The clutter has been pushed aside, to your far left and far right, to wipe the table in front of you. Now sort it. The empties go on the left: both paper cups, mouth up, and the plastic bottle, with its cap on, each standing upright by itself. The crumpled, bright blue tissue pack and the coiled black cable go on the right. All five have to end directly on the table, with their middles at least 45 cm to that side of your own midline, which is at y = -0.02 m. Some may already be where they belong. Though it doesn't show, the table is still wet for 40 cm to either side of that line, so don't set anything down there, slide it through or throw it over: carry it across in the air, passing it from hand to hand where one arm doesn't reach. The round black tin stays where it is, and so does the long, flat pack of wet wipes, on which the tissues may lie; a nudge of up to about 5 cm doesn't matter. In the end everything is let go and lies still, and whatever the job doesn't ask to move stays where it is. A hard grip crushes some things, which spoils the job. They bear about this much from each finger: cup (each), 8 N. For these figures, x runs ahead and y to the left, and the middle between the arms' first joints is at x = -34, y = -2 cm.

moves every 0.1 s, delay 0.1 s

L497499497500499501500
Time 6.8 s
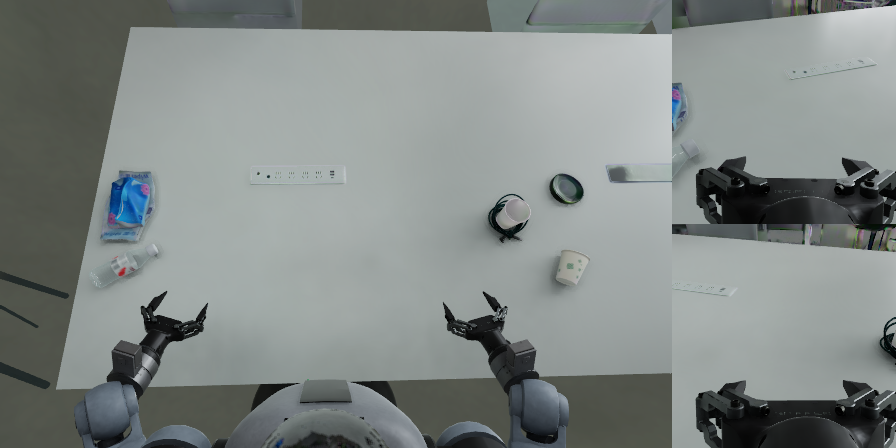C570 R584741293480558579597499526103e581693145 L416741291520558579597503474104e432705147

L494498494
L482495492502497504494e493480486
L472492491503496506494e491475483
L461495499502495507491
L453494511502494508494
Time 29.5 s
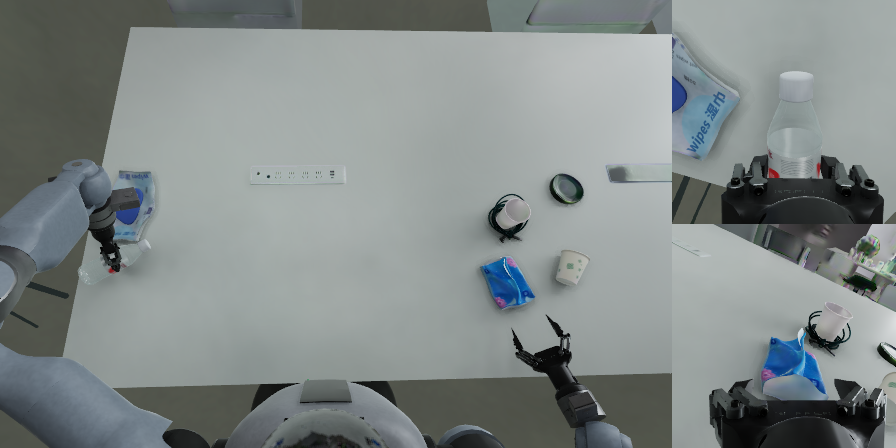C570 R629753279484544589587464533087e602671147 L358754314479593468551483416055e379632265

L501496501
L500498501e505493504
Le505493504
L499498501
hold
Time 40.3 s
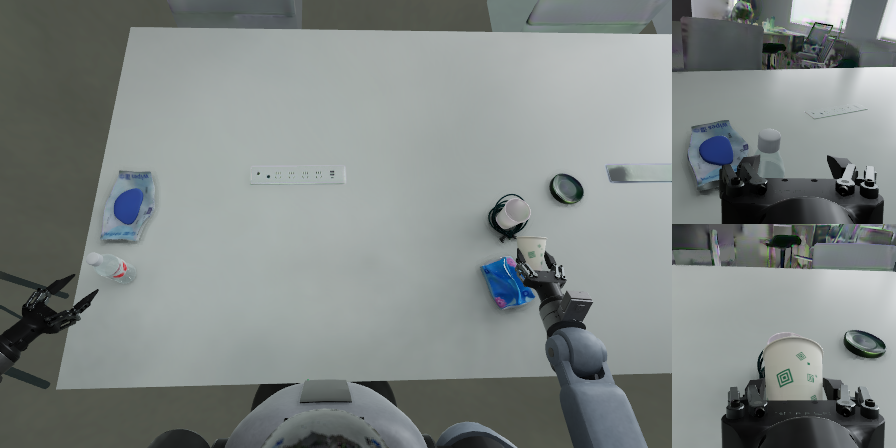C570 R626739323504550587600495498062e623675171 L365723297550537578586485452078e374665168

R437497500503487504500e497506499 L545462512496503492500e503481492
R438496501503488503500 L549468511495503493500
R437495501504487503500 L551469511496503493500
R435496501504487503500 L553473511496503492505
R437497501503487503500 L554476512496503492505
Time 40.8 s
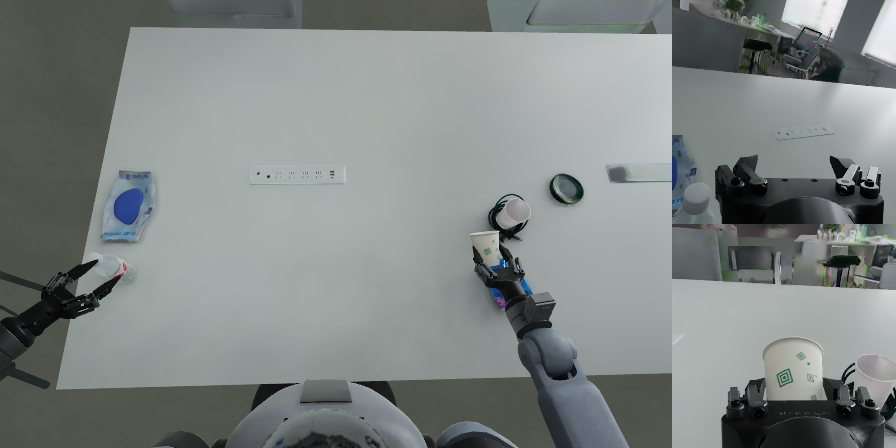C570 R595736325482543588598500520062e624677174 L387707302557536574582469451082e375659165

R436497501503487503500 L556481512495503493506e497487502
R437497501504487503500e505511519 L557484512495503493500e495485506
R437498501504487503500e504514520 L560490512495503492500
R438497501504488503500 L559493511495503492500
R437497501504487503500 L560498511495503492500e488489518
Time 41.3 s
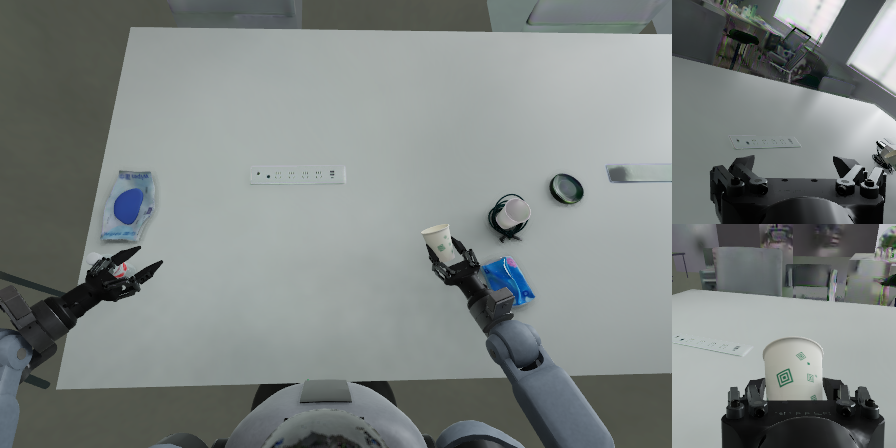C570 R564734327461536585591501541062e627682183 L414700308564534569575453454087e373655169

R437498501503487503500 L559500512495503492500e485485524
R438498501503487503500 L558506511495503492500
R438499501504487503500e488536523 L558508512495503492500
R439499502504487504500e482541521 L557514511494503492500
R440499502504486504500 L555516512495503492500
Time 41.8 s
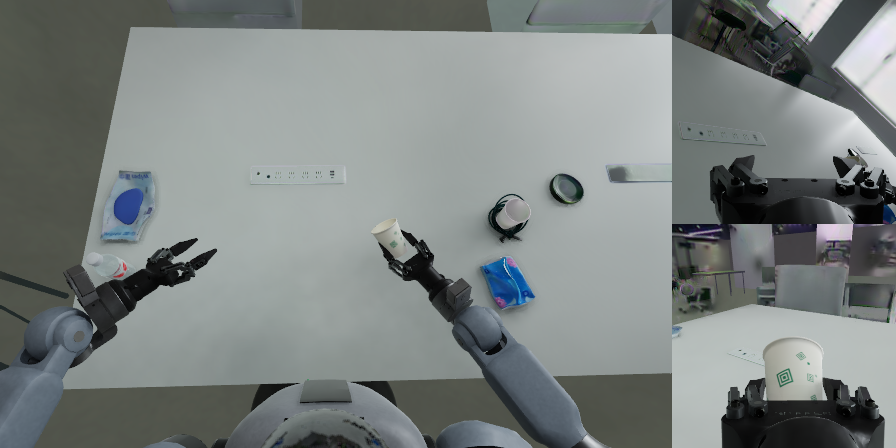C570 R532732329440527576579502562062e624695197 L442703314570531564566439457087e366652184

R441498503504486503500 L552521512495503492500e482493555
R440500502504486503500 L551524511495503492500e484494561
R439498502505484504500 L547530511494502493500
R440499502505483504500 L543534512494502493500
R450500503505486503500e471528531 L535532510495502494500
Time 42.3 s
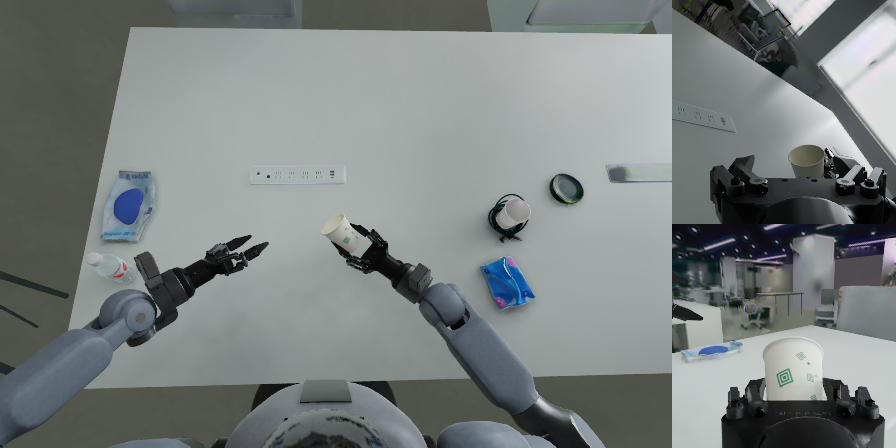C570 R501730330420516558558500581062e614711212 L467715320577526558555427460087e360651211

R458500502504487502500e472523527 L527530508495501495500
R470501502502490502500 L517522506497500496500
R479500503502493502500 L512516504498501497500
R488503500501496500500 L505509502
R495503499 L502504501
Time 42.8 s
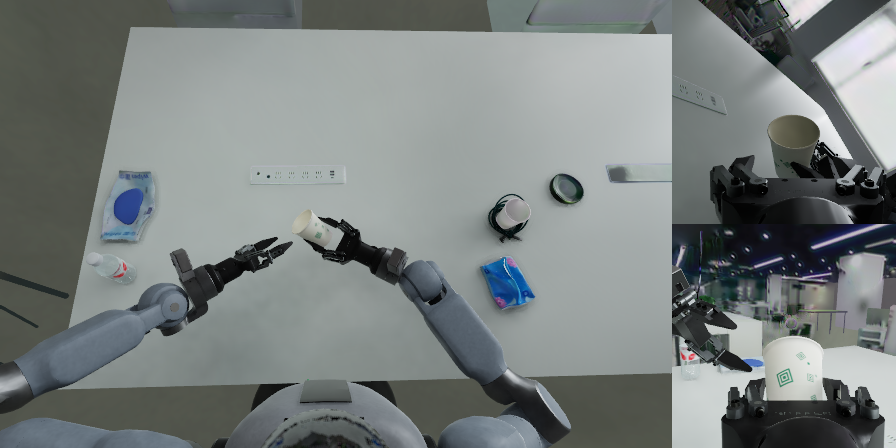C570 R487729332411511545545497589062e605719222 L476724323580524556550422463087e361654229

R498503499
R498503498
R499503498
R499502498
hold
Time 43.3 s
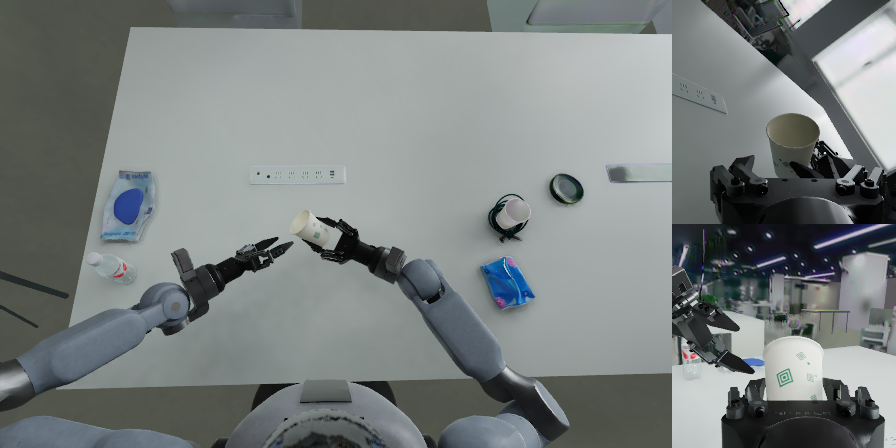C570 R487730332411511545545497589062e605719223 L476725323579524556550421463087e362655231

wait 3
L504501505500500501500
L509502509500501503500
L515502514
L517501516
L511501511501501501500
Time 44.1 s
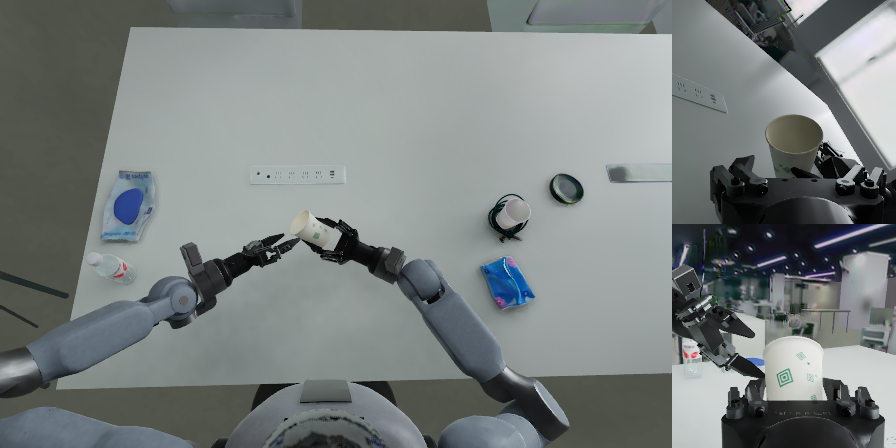C570 R486730331411511545545497589062e605719223 L482726327579526555551423463087e363656237

L508502508
L509503509
L511502508
L507502506
L504501505
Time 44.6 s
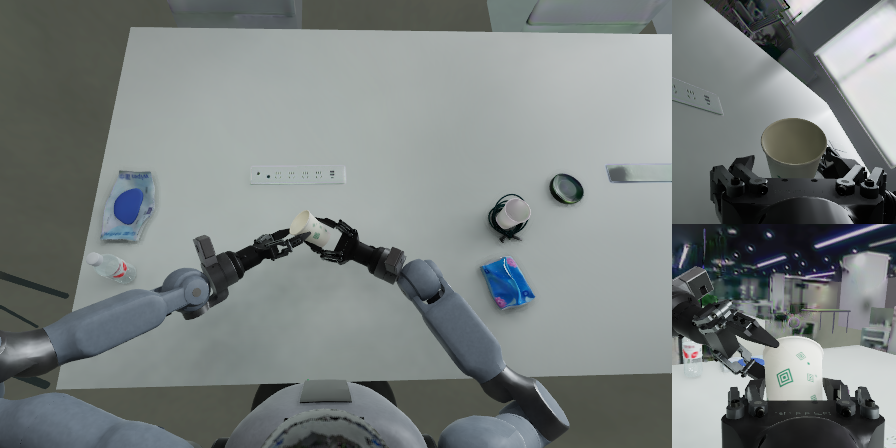C570 R487730331411511545545497589062e605719223 L486728330580527554552423462087e366657244

L504500504500499500495
L504500504500499500495
L505500503500500500495
L505500504500501500495
L504500505501500500495
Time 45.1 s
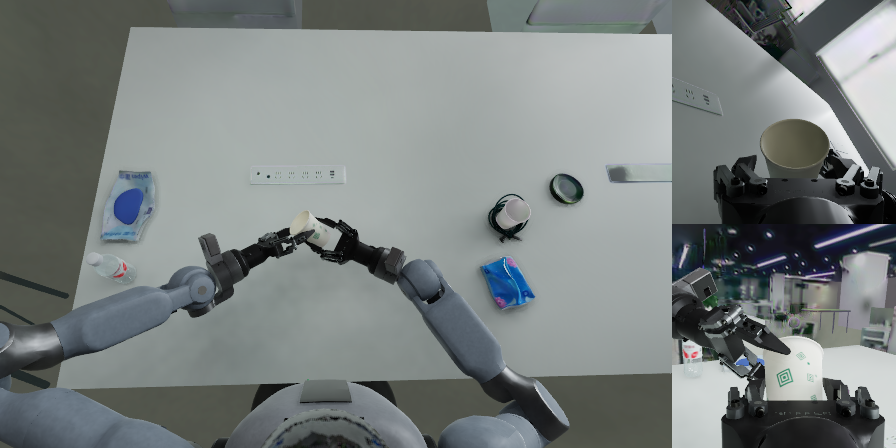C570 R487730331411511545545497589062e605719223 L488728332579527555552423463081e367658247

L503500503e501506501
L502500501500500500495e500505498
L500500501500500500495
L499499501500500500495
L499499501500500500495
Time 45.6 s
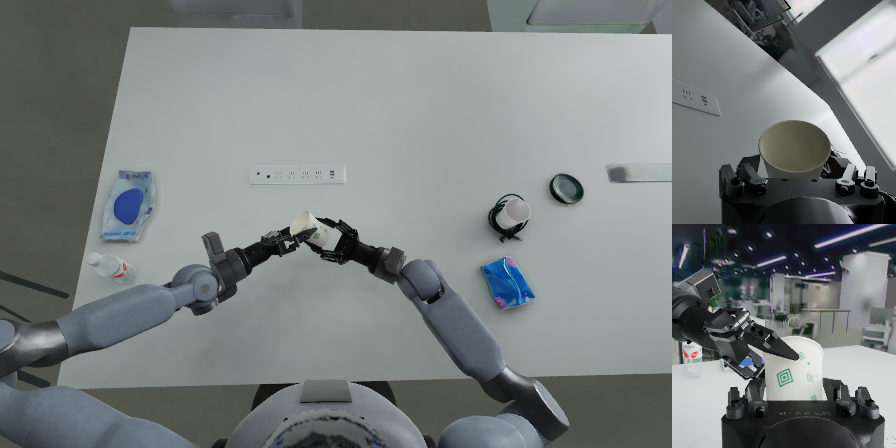C570 R487730331411511545545497589062e605719223 L490729332579527555552423463074e367660248

L499499501500500500495
L499499500500500500495
L500499500500500500495
L500499500500500500495
L501499500500500500495
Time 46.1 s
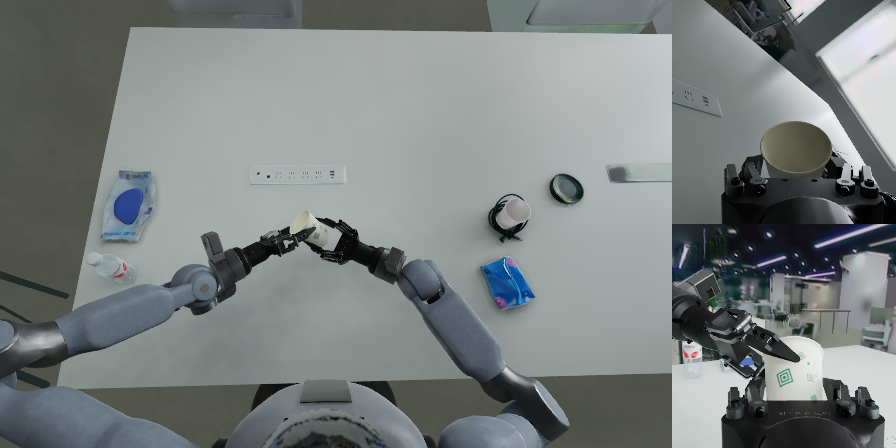C570 R487730331411511545545497589062e605719223 L489729333579527555552423463067e367660247

L501500500500500500495
L500500500500500500495
L500500500500500500495
L500500500500500500509
hold
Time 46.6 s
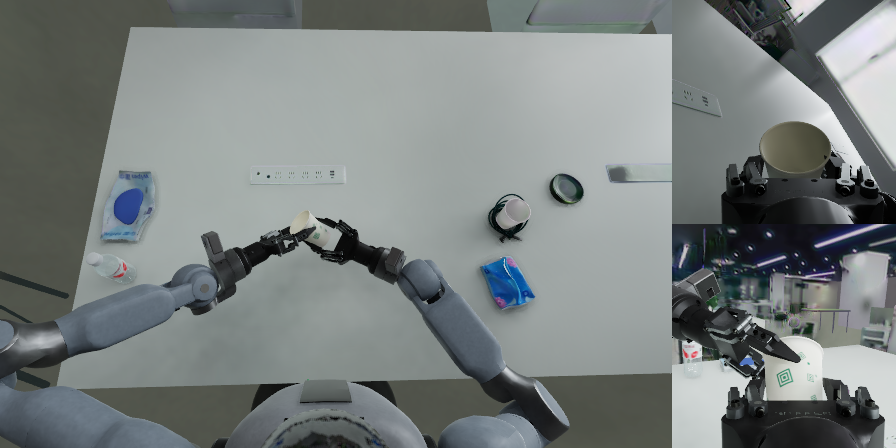C570 R487730331411511545545497589062e605719223 L489729333579527555552423463065e367660247

hold
hold
hold
R500500500500500501520
R500500500500500501520
R500500501500500500514
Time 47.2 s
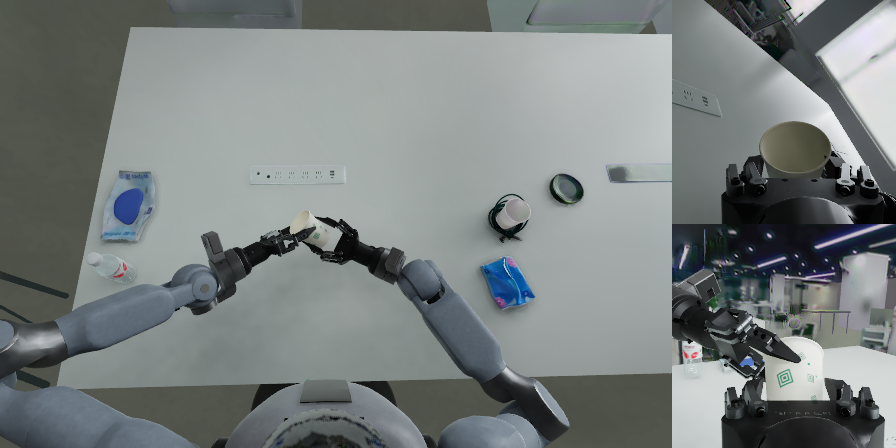C570 R487730331411511545545497589078e605719223 L489729333579527555552423463065e367660247

hold
hold
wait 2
R512498495
R523497489
R537496485
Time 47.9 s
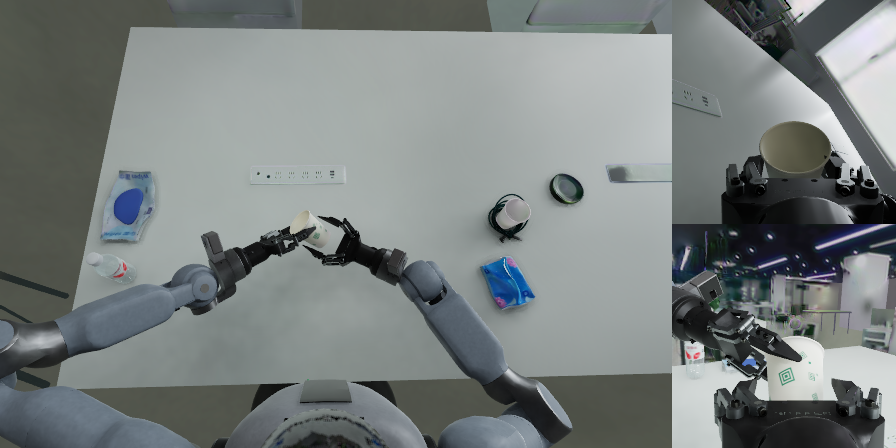C570 R491730329411511544544497590081e608716221 L489729333579527555552423463065e367659247

R544494482
R548492498498502497500 L491500495501500502500
R548490515496503495500 L482501491502500504500
R549486525497503494505e516481501 L469502484503499507500
R551489528497504493505e513483503 L462502479503499509500
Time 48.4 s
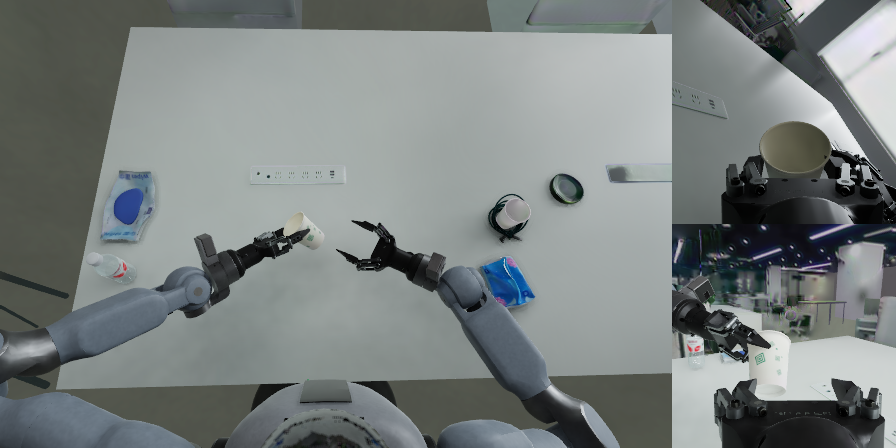C570 R513726329413518546546499589083e621704214 L482729330577529556556428460065e364657238

R553490528497505494505 L455501476503499509500
R554492526497504494500 L453500475504500509500
R555494524497504493500 L451501476504499509500
R556494524497504493500 L451502477503499509500
R556495521497504494500 L451502476503499509500
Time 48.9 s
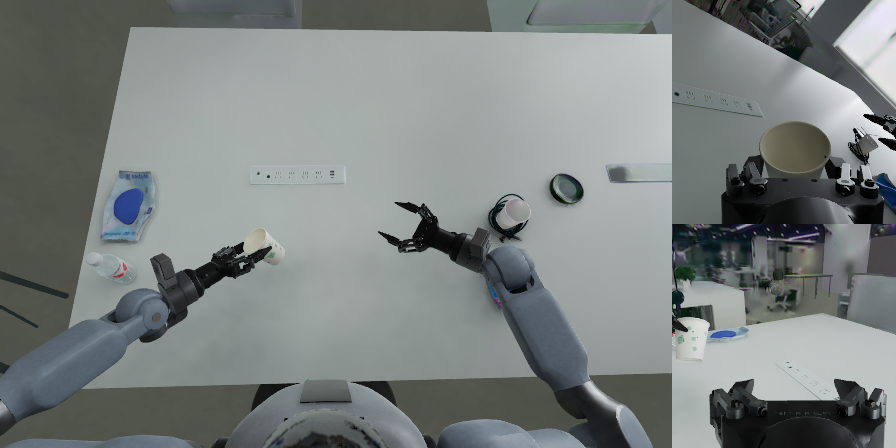C570 R540722339418530549551500586087e627694216 L457730318571538559568441456065e360651213

R558496521497504495500e508485503 L450502477504499509500
R558498519496504494506e506487503 L450502478504499509500e508482460
R559498519497504494506 L448504479503499509500e509478467
R560497517497504494506 L447507477503499509500
R560499515497504494500 L446507478503498509500
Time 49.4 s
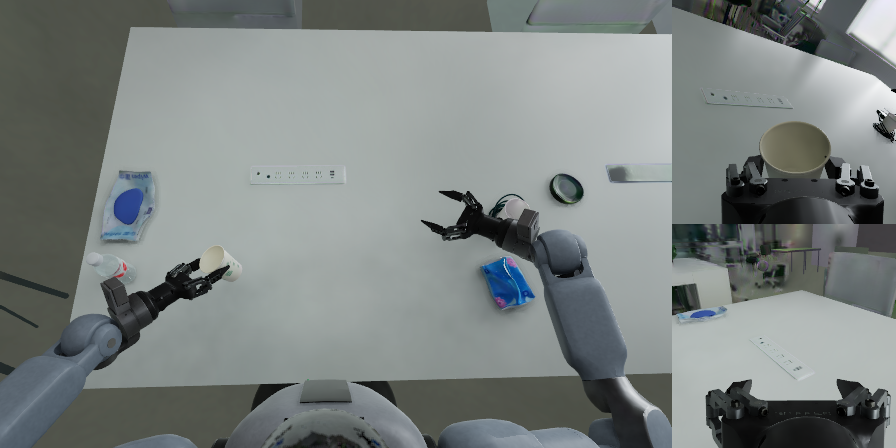C570 R567722346424541550556502583093e632685218 L431731308564544563576456452065e363643191

R560500514497504494500 L446508478503498510500
R560502513497505494500 L447508478504499510500
R560506510496505494500 L447510478504499509500e507483489
R560507507496504494500e500496510 L446513478503498509500e505483495
R560508506496504494500e500498511 L446517477503498511500
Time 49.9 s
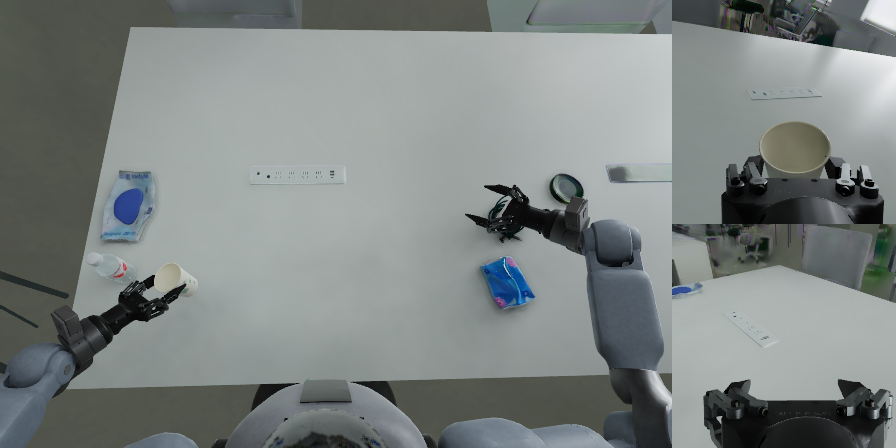C570 R596723349431552551560501580094e634679222 L405734298556548568583473451065e367637181

R559507506496505495500 L447517477503499511500
R559510503496505494500 L448521477503499511500
R560512501496504493500 L447523478504498512500
R559515497495504493500 L453529478504498511500
R557517495495505493500 L458533481503498511500e492504516
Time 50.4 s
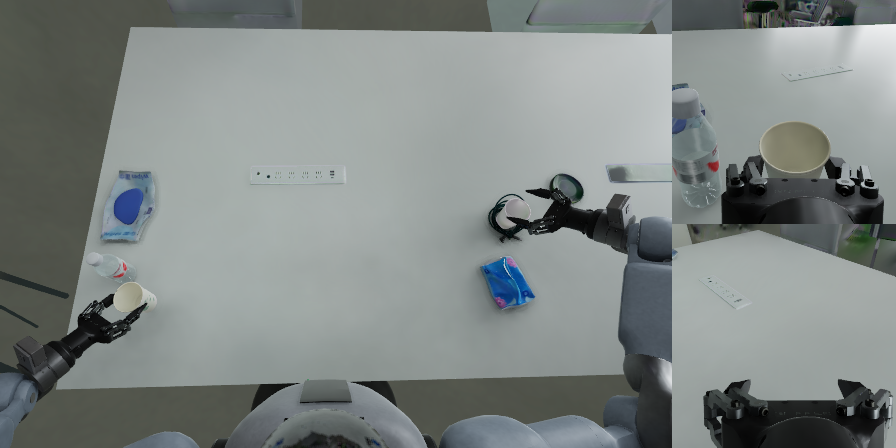C570 R625729349440563550565501576094e634678227 L379744288544551574587494451065e368636182

R547518492496505494500 L475533488501499507500e490508520
R537517491496504495500 L491531493
R526514491496503496500 L499522498
R518509494498503497500e503491499 L498513499
R510506496e503491498 L498509499
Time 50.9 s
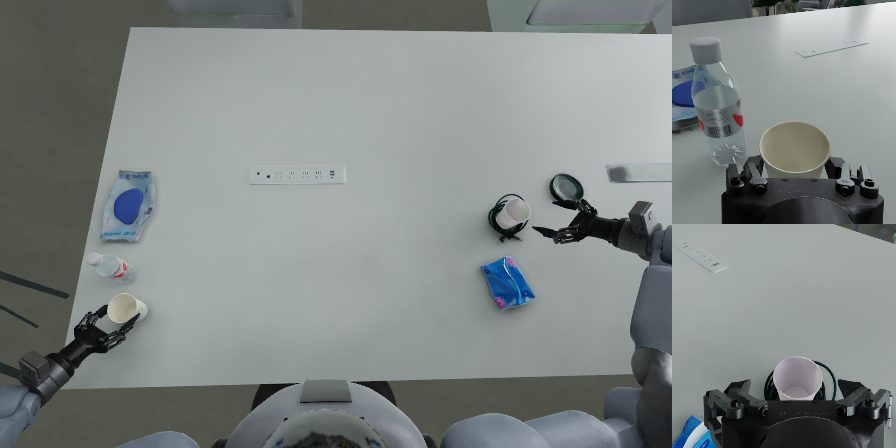C570 R641736344449570550569500572094e634676230 L373756286541553575588500452065e364639189

R505502498 L499510499e499509500
L500506499e500508497
L499502499
L499502498
L499502498
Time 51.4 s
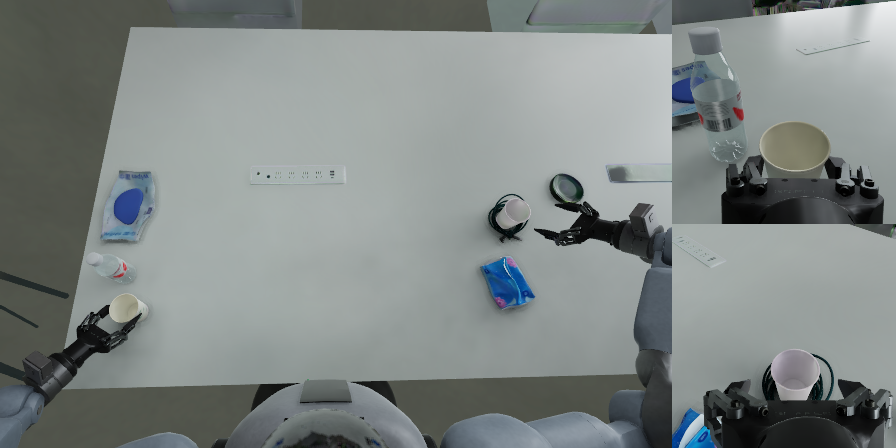C570 R642737344450571549570500572094e635674229 L373759286541553575588500452065e364641189

L499502498
L499502498
L499502498
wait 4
L501499501500500500521
L501499501500500500521
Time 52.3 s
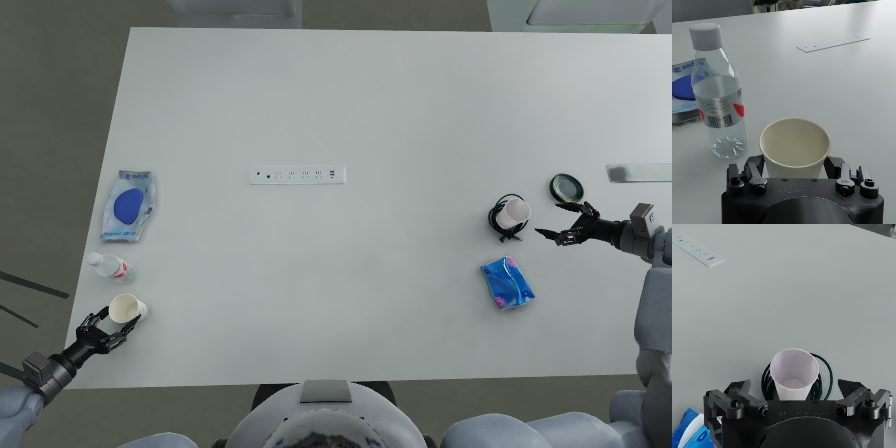C570 R642737344450571549570500572094e635674229 L373759285541553574588500452070e364641189

L501499501501500500515
hold
hold
hold
hold
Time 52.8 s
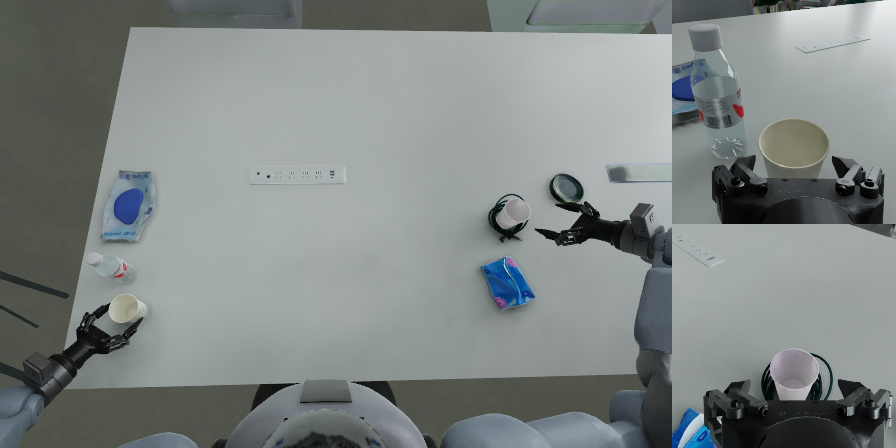C570 R642737344450571549570500572094e634675230 L373759286541553575588501452085e365640188

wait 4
R498508503 L496494492
R495515507 L491488483
R490524510 L486482477
R489528513 L485479475
R492522510 L488483482e513499471
R489521511 L490484485e514502471
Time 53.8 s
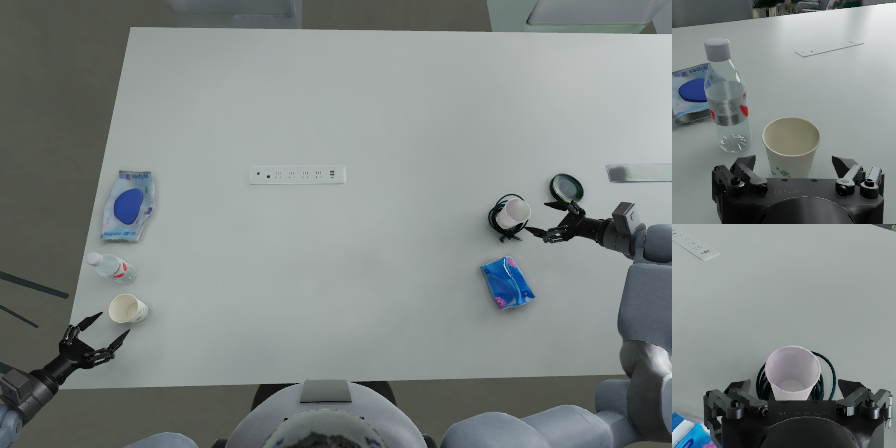C570 R638747349449571549570500572094e632680234 L368751275541553574588500452085e368637179

R486523515 L491479486
R485520511 L493484489
R489515508500499500495 L495489493
R492514509500500500495 L497489493e510504484
R492511506500500500495e497501507 L496492494e509505485
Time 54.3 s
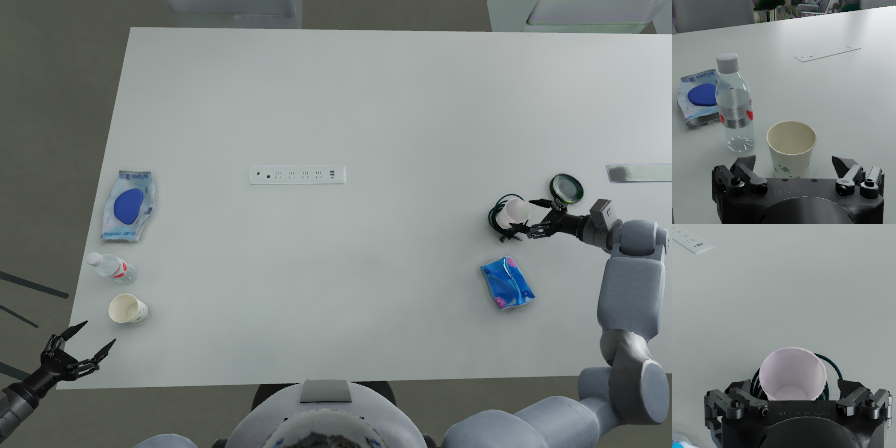C570 R633755355450571550570500572091e629684239 L365744270541553574587500452085e373636171

R497504502500500500495e500497502 L498495500
R502500499500500499495 L501499501
R499500500500500500495
R499501499500499500495
R499501500500499500495
